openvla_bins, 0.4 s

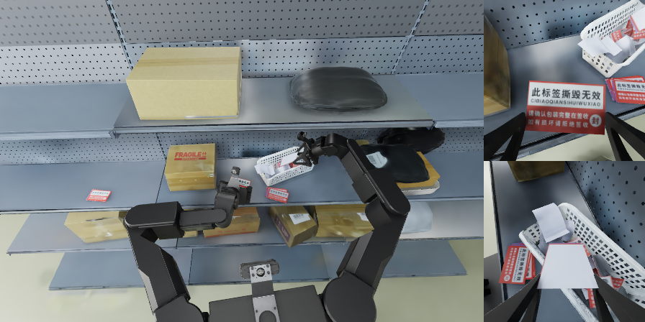R 235 -14 1071, -68 31 67, 30 -71 64, 53. L -17 107 1003, 21 -18 96, 97 19 -17, 84. Base. Camera 925, -2 -68 -73

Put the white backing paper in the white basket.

133 112 162 122 147 119 127 93 136 133 140 130 124 205 128 128 129
